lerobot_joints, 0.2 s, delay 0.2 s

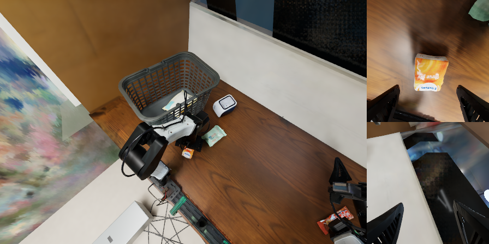R joints -14 92 48 79 -58 -47, 406 -195 365, 63 72 29, -3 -35 94, 72. L joints 3 80 44 -56 0 -25, 204 260 63, -2 0 -100, 46 -89 -1, 80. Camera -44 64 819, 38 36 -85, 69 -72 0
{"right_j1.pos": -13.7, "right_j2.pos": 92.3, "right_j3.pos": 47.8, "right_j4.pos": 79.1, "right_j5.pos": -57.6, "right_j6.pos": -46.9, "right_grip.pos": 75, "left_j1.pos": 2.8, "left_j2.pos": 79.6, "left_j3.pos": 44.3, "left_j4.pos": -55.6, "left_j5.pos": 0.3, "left_j6.pos": -24.9, "left_grip.pos": 82}

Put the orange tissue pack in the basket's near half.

{"right_j1.pos": -13.7, "right_j2.pos": 92.3, "right_j3.pos": 47.8, "right_j4.pos": 79.1, "right_j5.pos": -57.6, "right_j6.pos": -46.9, "right_grip.pos": 75, "left_j1.pos": 2.8, "left_j2.pos": 80.5, "left_j3.pos": 42.3, "left_j4.pos": -52.6, "left_j5.pos": 0.4, "left_j6.pos": -23.2, "left_grip.pos": 82}
